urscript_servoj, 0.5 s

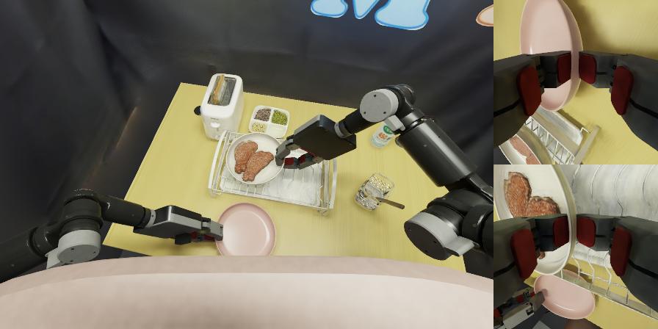R joints -59 100 -120 67 30 -78 -139, 483 -117 109, 10 49 -87, -18 -85 -50, 7. L joints -84 -70 152 -118 -18 67 114, 238 96 56, 2 -55 -83, -2 83 -55, 9. Torso joints 180. Base. Head 0 62. Camera 79 2 843, 48 0 -88, 0 -100 0
servoj([-1.0243, 1.7404, -2.0893, 1.1659, 0.5149, -1.3585, -2.4224]) # right
rq_move(239) # right
servoj([-1.4610, -1.2261, 2.6499, -2.0574, -0.3104, 1.1737, 1.9956]) # left
rq_move(233) # left
set_torso([0.180])
set_base([0.000, 0.000, 0.0000])
set_head([-0.0011, 1.0812])

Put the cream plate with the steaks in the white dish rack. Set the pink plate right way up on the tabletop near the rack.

servoj([-0.9852, 1.7486, -2.1163, 1.2232, 0.4913, -1.4751, -2.3586]) # right
rq_move(187) # right
servoj([-1.5018, -1.5170, 2.7336, -1.8618, -0.0916, 1.4391, 1.9242]) # left
rq_move(234) # left
set_base([0.000, 0.000, 0.0011])
